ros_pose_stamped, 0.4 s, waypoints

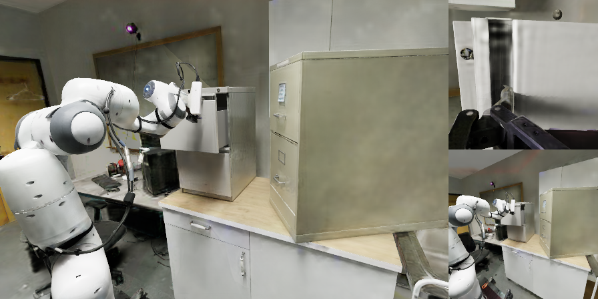R 696 147 573, 96 6 -29, -29 -4 -96, 88. Camera -173 -551 640, 81 54 -24, 54 -84 -5
pose: {position: {x: 0.6964, y: 0.1467, z: 0.5734}, orientation: {x: -0.591, y: 0.544, z: -0.413, w: 0.430}}
gripper: {position: 0.0884}

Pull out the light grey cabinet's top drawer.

pose: {position: {x: 0.6941, y: 0.1432, z: 0.5760}, orientation: {x: -0.587, y: 0.544, z: -0.415, w: 0.433}}
